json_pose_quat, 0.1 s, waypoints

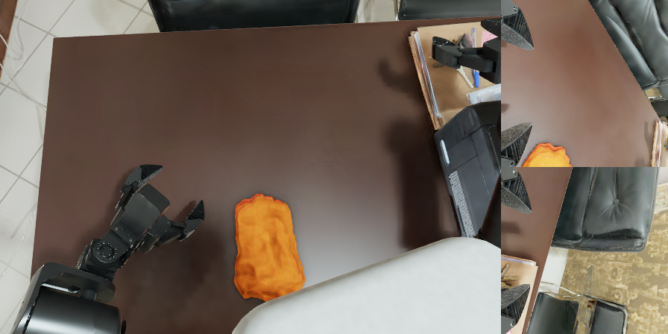R 595 -337 205, 79 20 -58, 27 -96 4, 92. L 370 180 83, 66 -43 -62, -66 -72 -21, 92. Camera 154 64 852, 30 -2 -95, -6 -100 0
{"right": {"position": [0.595, -0.337, 0.205], "rotation": [0.047, -0.880, -0.131, -0.454], "gripper": 0.092}, "left": {"position": [0.370, 0.180, 0.083], "rotation": [0.066, 0.821, -0.369, 0.432], "gripper": 0.092}}

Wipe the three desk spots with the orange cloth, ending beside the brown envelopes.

{"left": {"position": [0.306, 0.103, 0.059], "rotation": [0.082, 0.819, -0.377, 0.426]}}
